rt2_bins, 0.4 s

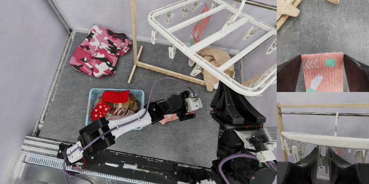R 311 -202 505, 83 20 52, 22 -97 1, 17. L 331 -235 113, 31 -88 -36, -94 -34 0, 74. Camera 149 0 858, 28 5 -96, 17 -99 0

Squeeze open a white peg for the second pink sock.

0 128 128 128 128 128 128 244 132 119 180 82 111 130 67
